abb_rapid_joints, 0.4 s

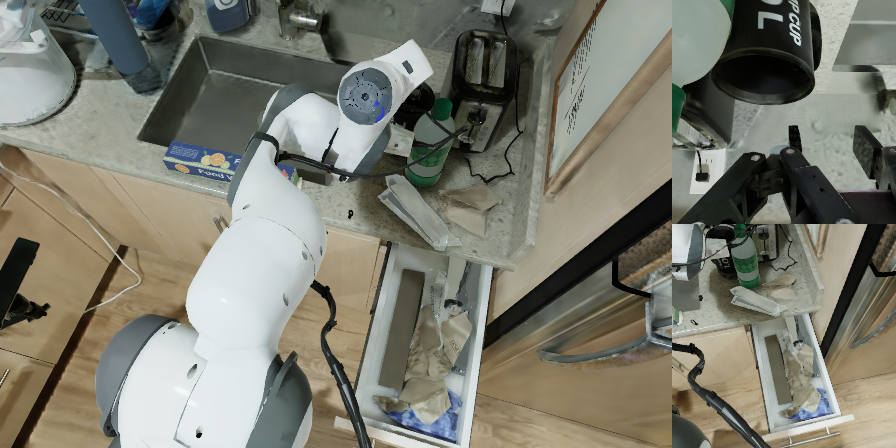R joints 3 38 3 -75 11 160 -19, 897 83 258, 72 16 -68, -22 98 -1, 44. Camera 274 -125 942, 39 20 -90, 46 -89 0
MoveAbsJ [2.6,38.4,3.3,-75.3,11.0,159.8,-18.8], vmax, fine, tool0;
g_MoveTo 44.3;

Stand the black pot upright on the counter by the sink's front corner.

MoveAbsJ [3.7,49.8,2.8,-62.8,9.7,158.4,-17.4], vmax, fine, tool0;
g_MoveTo 44.5;
